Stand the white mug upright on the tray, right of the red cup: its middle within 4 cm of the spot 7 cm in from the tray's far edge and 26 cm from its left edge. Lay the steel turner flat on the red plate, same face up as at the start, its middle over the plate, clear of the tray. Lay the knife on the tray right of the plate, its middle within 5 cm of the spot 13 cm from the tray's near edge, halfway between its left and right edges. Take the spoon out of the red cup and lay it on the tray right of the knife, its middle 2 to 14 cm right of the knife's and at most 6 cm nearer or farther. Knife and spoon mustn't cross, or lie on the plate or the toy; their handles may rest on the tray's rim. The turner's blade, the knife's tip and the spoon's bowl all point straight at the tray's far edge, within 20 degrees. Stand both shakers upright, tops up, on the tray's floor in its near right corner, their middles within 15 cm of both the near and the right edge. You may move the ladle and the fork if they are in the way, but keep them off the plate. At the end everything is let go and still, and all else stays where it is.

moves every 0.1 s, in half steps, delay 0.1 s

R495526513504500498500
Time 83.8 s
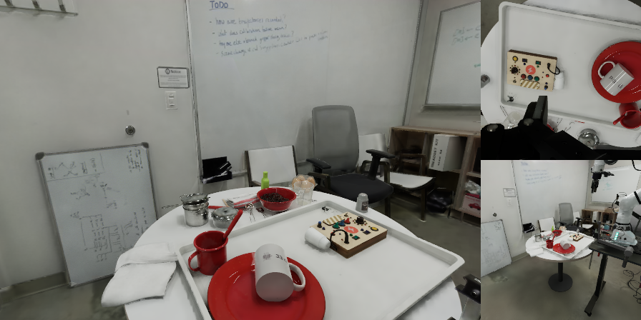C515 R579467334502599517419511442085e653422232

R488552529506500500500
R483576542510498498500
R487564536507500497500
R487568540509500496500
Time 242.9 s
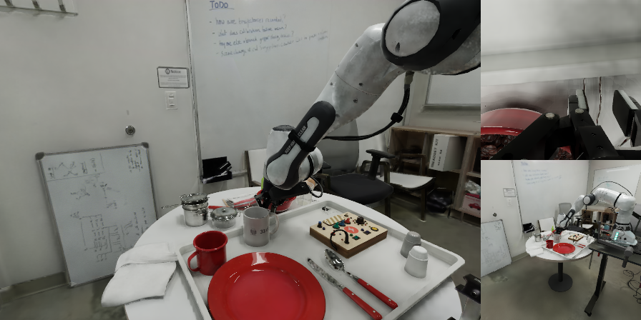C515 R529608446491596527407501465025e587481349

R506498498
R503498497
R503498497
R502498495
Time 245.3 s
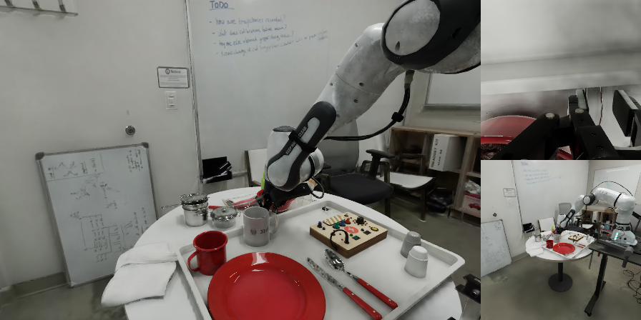C515 R530609445491596526407501464025e587480349

R493522509
R492522512
R492522512
R490524513
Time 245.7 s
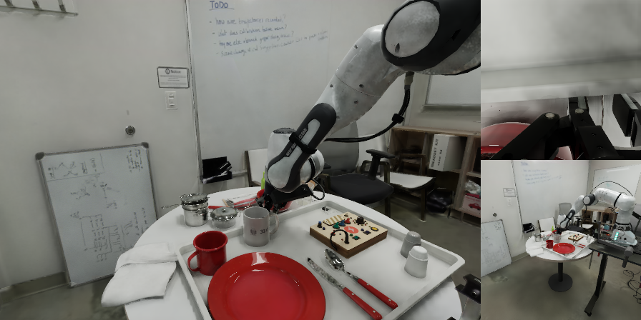C515 R531610444492596525407502464025e587481349

R491524515
R489522515
R489520515
R489518515503502503475
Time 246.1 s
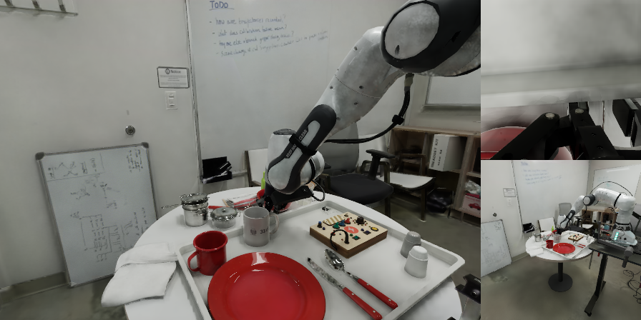C515 R531611444492596525407502464025e586482349

R489518515503502503475
R489514515503502503477
R491512515503502501486
R495512509503502501487
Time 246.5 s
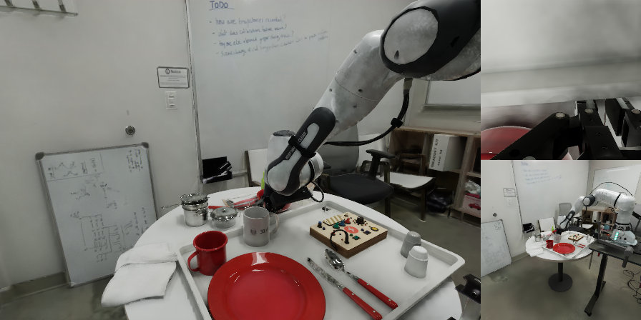C515 R530612445491596526407501464013e586483349

R497512503500502500487
R502512499
R503512497
R504512494
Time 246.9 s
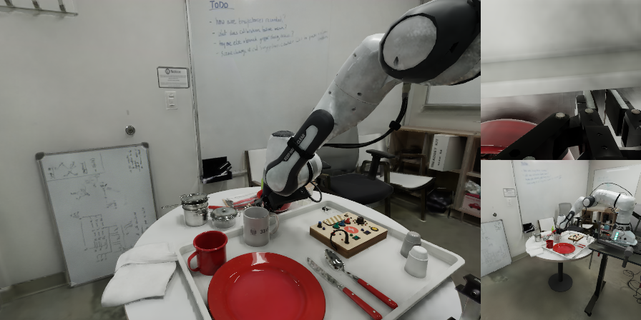C515 R529612447490596528407501464013e586485349

R506512493
R503498492492500497490
R501484491488500492490
R499476492483498490490
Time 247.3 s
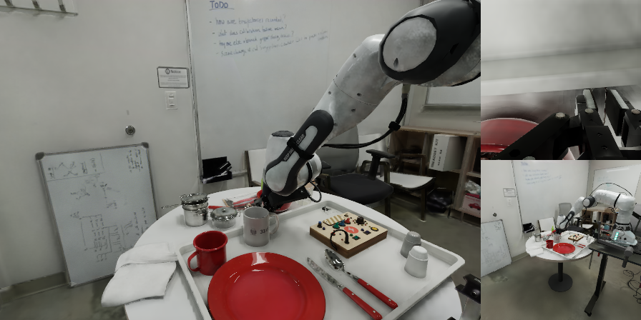C515 R529612447491596527406502465013e586486349

R497470493480498489490
R495460493476496489490
R495452493474494489490
R496446491471492488490
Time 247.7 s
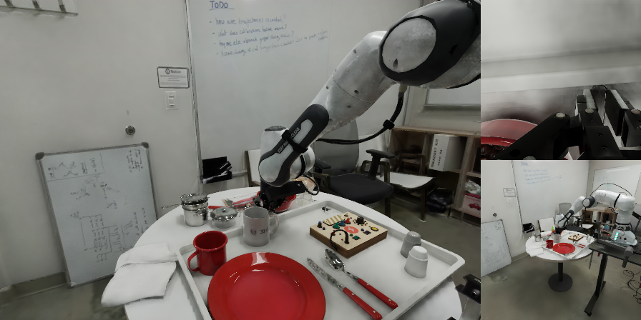C515 R529610445499599516407505465013e586487349

R499442487471492488490
R505440481471492488490
R508438473471492488490
R510440463480490493490
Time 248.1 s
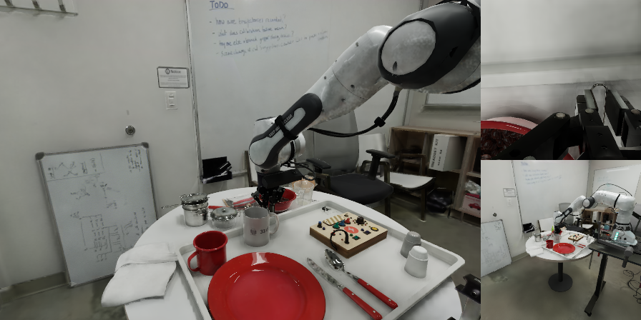C515 R530604441506600502408507462013e585487348

R511442459488490497490
R515440448494490500490
R519430438496490502490
R517410438507490506490
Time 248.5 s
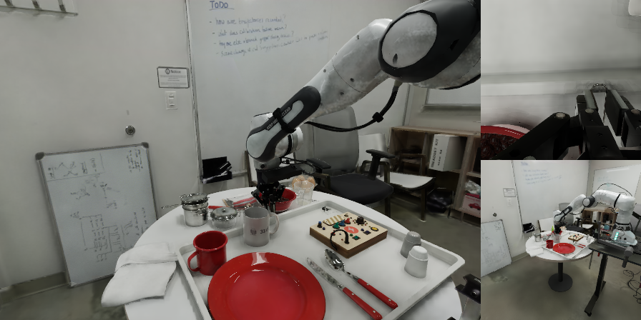C515 R530602437507600499409506459013e585482348

R520394439513490510490
R524382438518492512490
R531378435521492513490
R535400440514494507490
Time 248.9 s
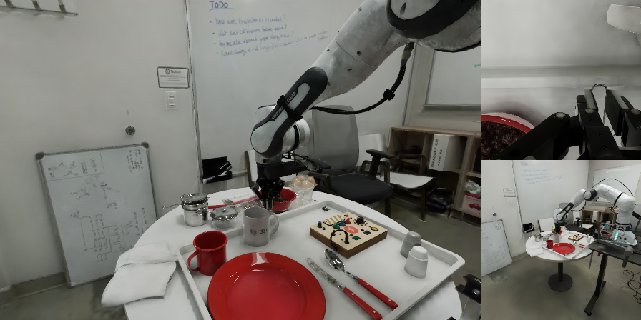C515 R527593434499600508410503457013e586467347

R538422445507496501490
R535444455
R527456467
R523464473
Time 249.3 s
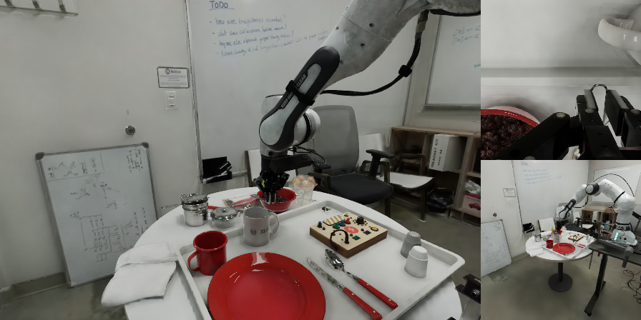C515 R529588430497599510410502456013e588457345

R519464479
R519468479
R516474476
R513486475
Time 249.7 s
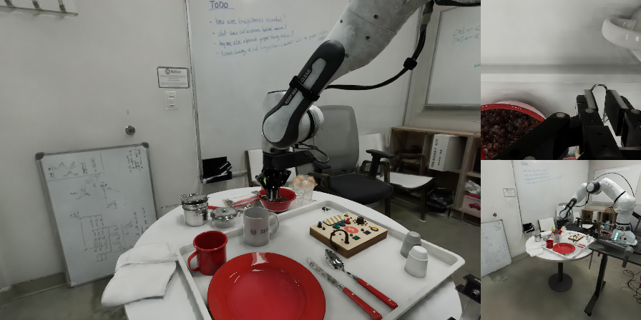C515 R531583430498599513410504456013e589453344

R507500475
R503508481
R501512491
R498510501
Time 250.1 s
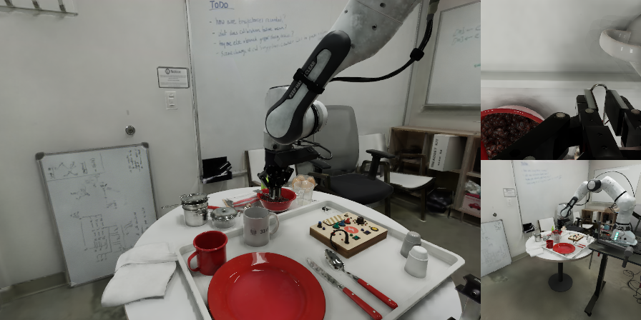C515 R532582427498599511411504455013e590450343

R498506505
R497504508
R497504508
R497504508
R496504506
R494504507
R494504507
R496504506
R496504506
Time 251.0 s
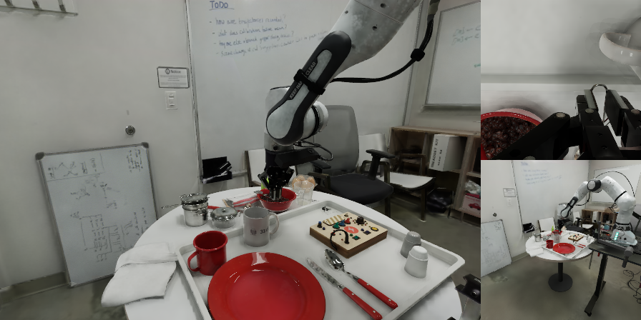C515 R532583427498599511411503455013e590450343

R497504503
R499504503
hold
hold
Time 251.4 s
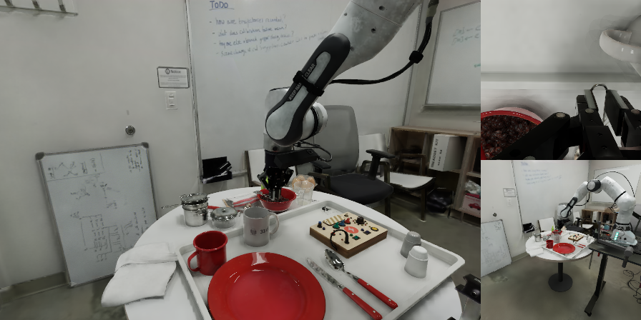C515 R532583427498599511411503455013e590451343

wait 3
R498486470503500501490
R496474443
R493464416505502502490
R500462422
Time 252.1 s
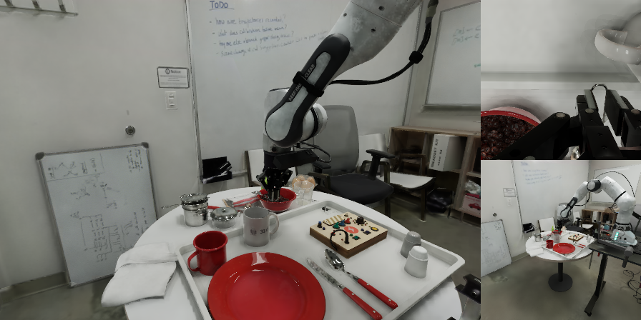C515 R530583426497599512411503455013e590450342

R504454412
R513448408504504500490
R516444400506504500490
R522452417506504500490
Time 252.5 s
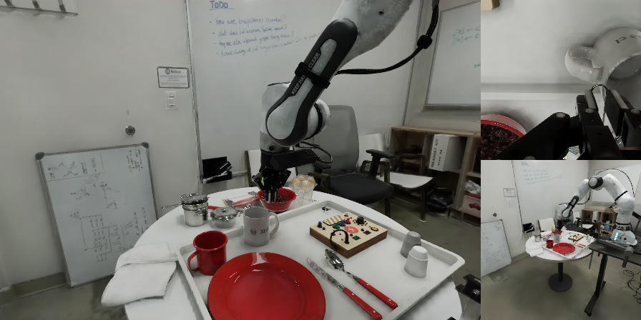C515 R526579414495599514411502455013e588442337

R521454411506504500490
R521456406504504500490
R519458401505504502490
R518466393507504501490
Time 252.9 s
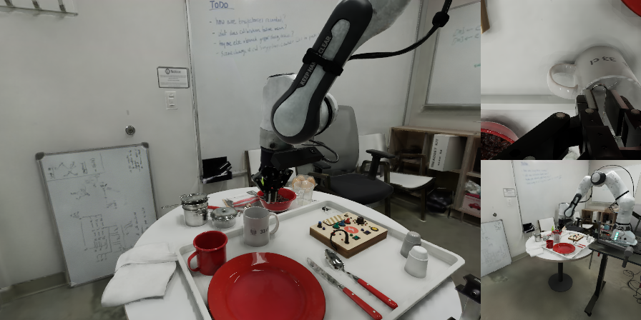C515 R525575403494599515410502456013e588435331

R518472388507504501490
R520478394507506501490
R520488394507506501490
R519496396507506501490
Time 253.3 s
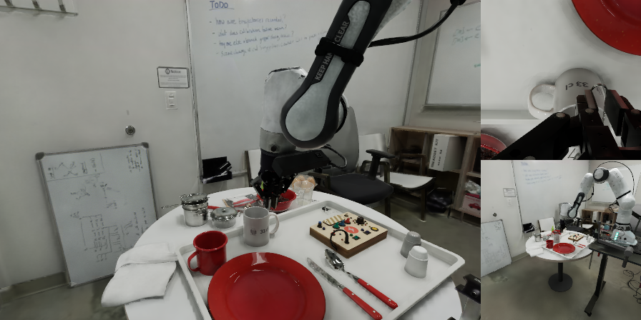C515 R523574389494598518410502456013e585430324

R521500405505506502490
R519510405506504504490
R517516406506504504490
R517520411506506504490
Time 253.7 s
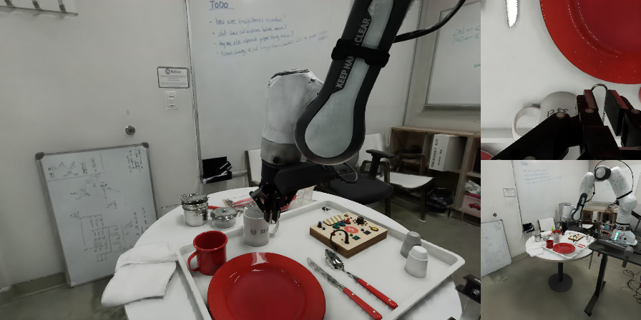C515 R523577378493598520410502457013e582428318

R515530411503506503490
R512540415503506503490
R511548417504506505490
R510556420506504504490
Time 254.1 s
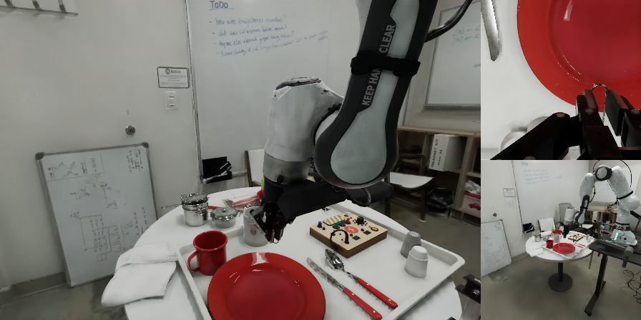C515 R522583363492597522409502458013e574430309

R511560422506504504490
R509560423506506504490
R511540450505506502490
R510542457506508504490
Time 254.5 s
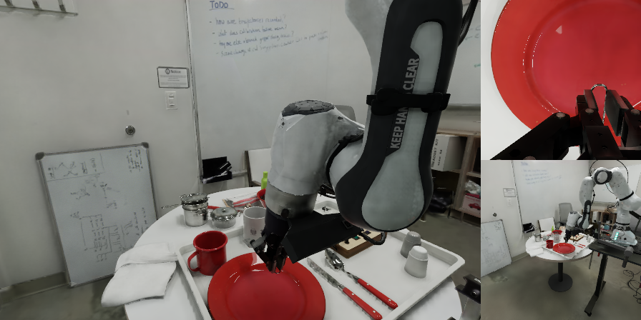C515 R521592351491597524410502457013e565436302

R509540466504508505490
R510540468504508505490
R514532477503506503490
R513530490505506502490
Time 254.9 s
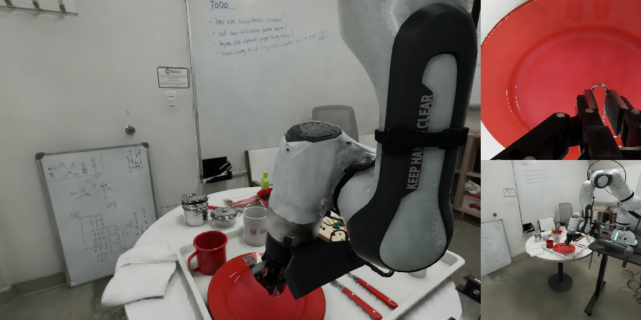C515 R521599344490596524410502457013e559441296

R512528502505506502490
R508526510503506503490
R507524512503506503490
R505520513503506503490
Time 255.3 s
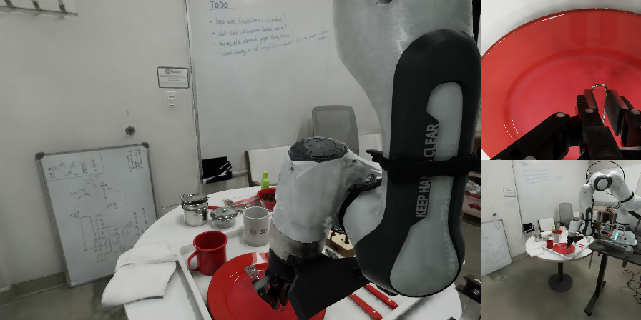C515 R521603343491596525410502457013e556445294

R505514513503506503490
R503514512504506505490
R502514510504506505490
R504516509503506503490
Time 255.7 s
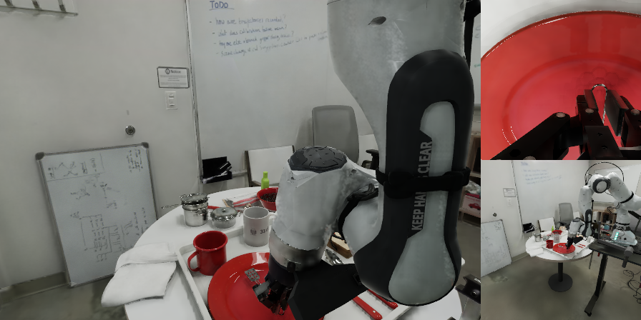C515 R521606343490596525410502457013e555448295

R504512509503506503490
R504506509502506504490
R503500507502506504490
R503496507502506504490
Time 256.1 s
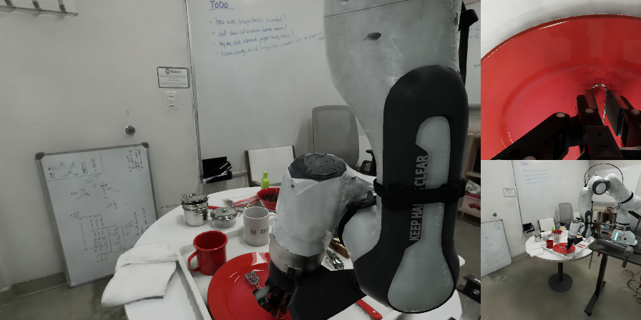C515 R522608343491596525410502457013e554450295

R503496507502506504490
R505496507502508504490
R504496505502506504490
R505498502
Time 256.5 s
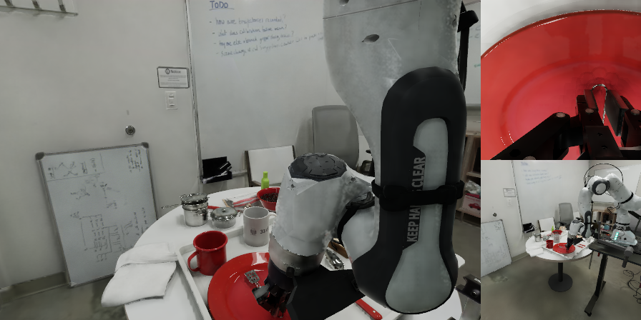C515 R521608344490596526409501459013e553450295

R506498500
R508498499
R506496498
R504496498
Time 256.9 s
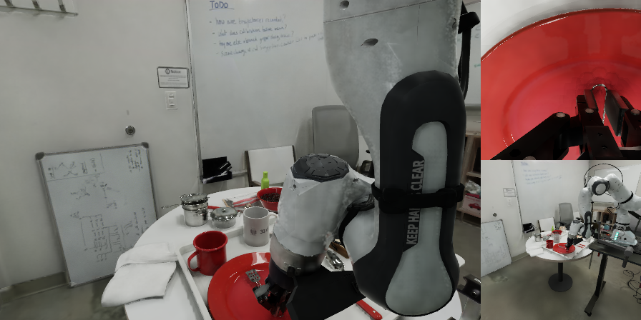C515 R522608344489596526408501460013e553451295

R502496499
R503496501
R501496502
R501496502
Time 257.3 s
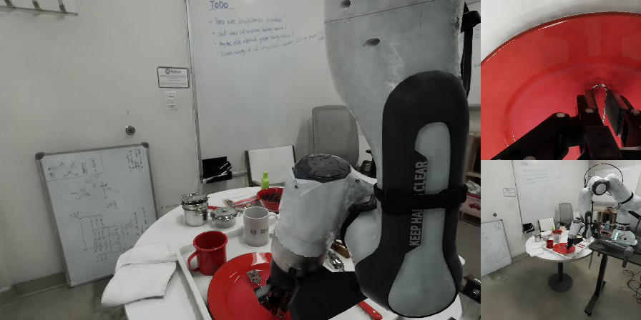C515 R522608344489596527408501460013e553451294

hold
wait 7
R499498498499500498516
R501498497499500498516
R502500499499500498516
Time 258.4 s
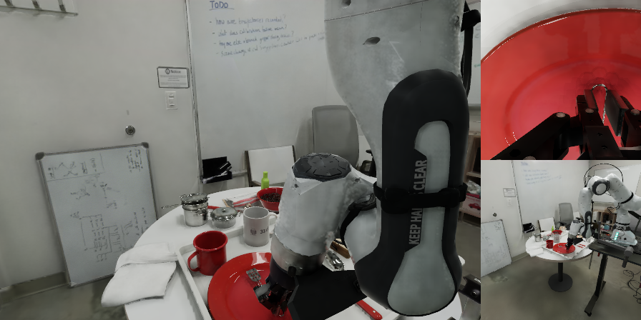C515 R522608344489596527408501460021e553451294

R504500498499500498508
hold
hold
hold
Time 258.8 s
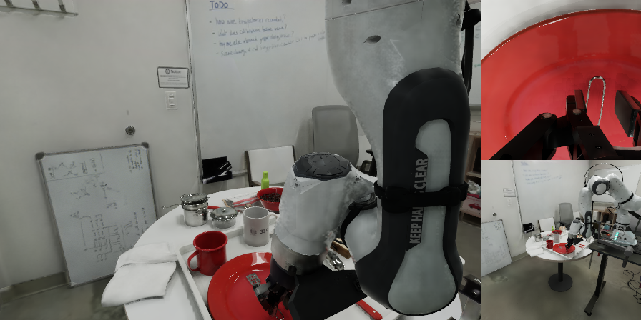C515 R522608344489596527408501460029e553450294

hold
hold
hold
hold
R499466498
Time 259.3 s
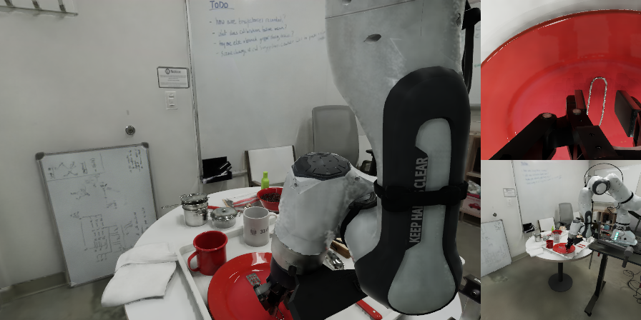C515 R522607344490596527408501460029e554449294

R499432498
R504396500
R513372501
R531358502497496497507
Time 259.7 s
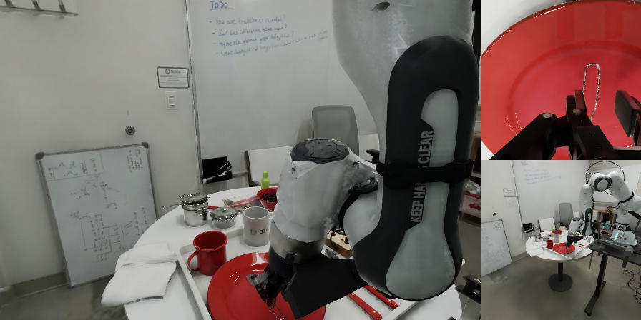C515 R521600345490596527408501461029e558443294

R548352501491494495507
R564348501487492495513
R571342505485492495507
R575340508483492496513
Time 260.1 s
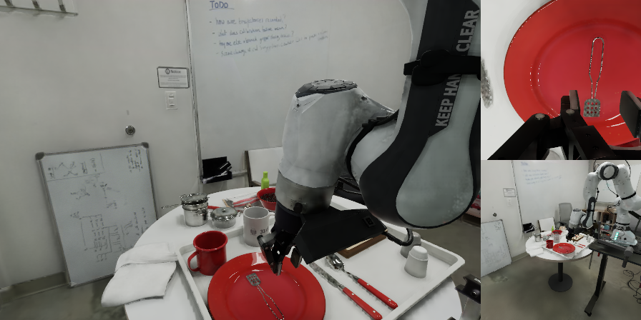C515 R527579346493597522408502460043e576423295

R574338506485492495507
R571338505486492497513
R571340503486494497506
R569344499484494498512
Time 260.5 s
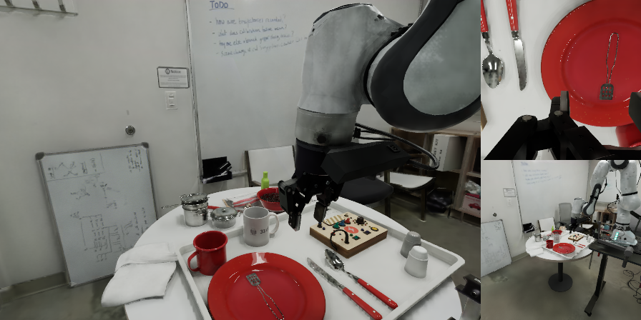C515 R538556348496599515409503458057e602408294

R566348498484494498507
R565350501485494500514
R564352501487494499509
R563352506487494499513
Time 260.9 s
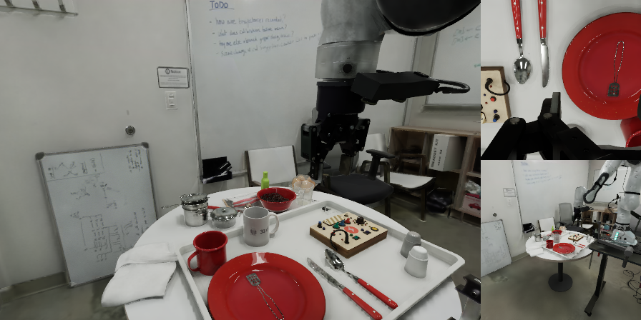C515 R548534348500600507410503456070e623403283

R560352509487496499507
R556350515485496500514
R551350518485496500507
R529394518488496503506
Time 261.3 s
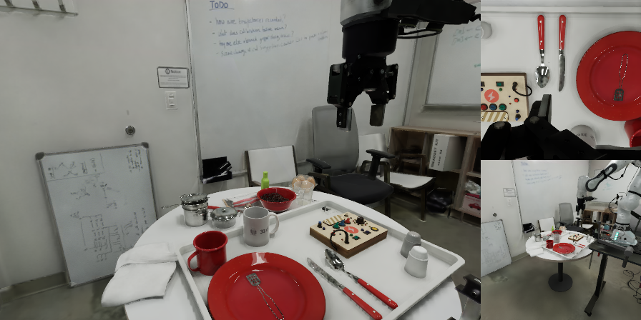C515 R559513348503600500411502454085e639403274

R509438516493498503500
R493478514
R488498512
R485502515
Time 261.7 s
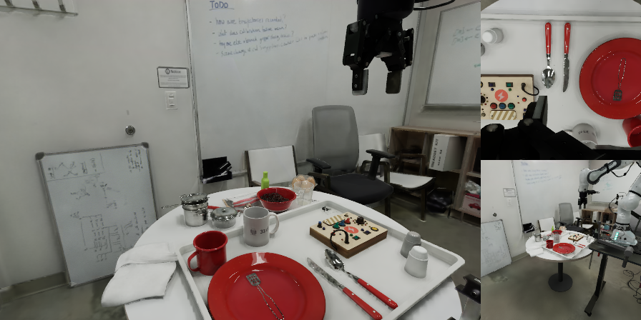C515 R562505349502600498412501453085e644404270

R485502515
R485500517
R487500516
R491500515
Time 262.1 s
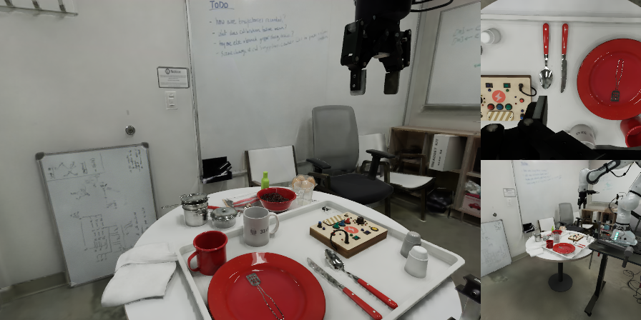C515 R561505349502600497412500453085e643404271

R495500509
R498500505
hold
hold
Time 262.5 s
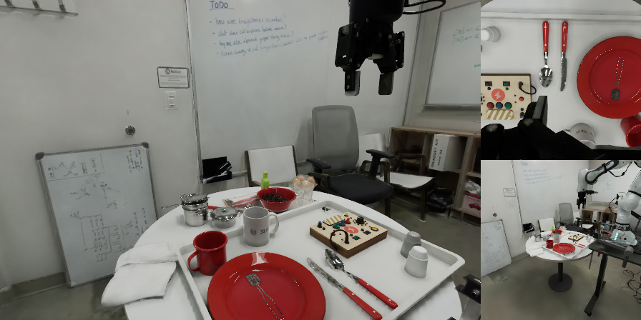C515 R560505351502600496412500453085e641403273

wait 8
R503500497
R503502497
R503502497
R503504497
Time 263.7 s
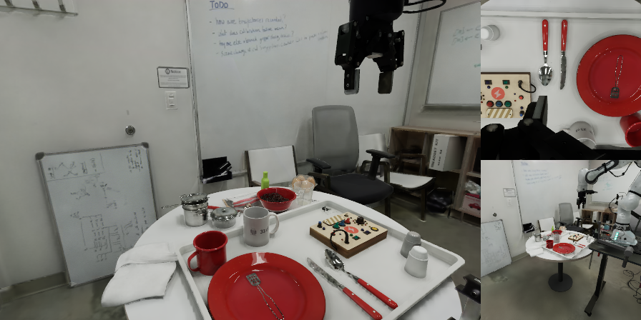C515 R560505351501600497412500453085e641403272

R501504497
hold
hold
hold
